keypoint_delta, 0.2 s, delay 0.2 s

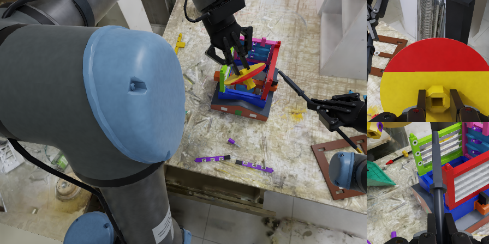R 272 609 299, -64 51 57, 72 14 68, 10. L 85 545 387, 40 64 -65, -88 8 -47, 24. Camera 885, -12 91 40, 99 13 0

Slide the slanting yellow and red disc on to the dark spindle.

R500500500507502507492499493 L505507526537478502492485483
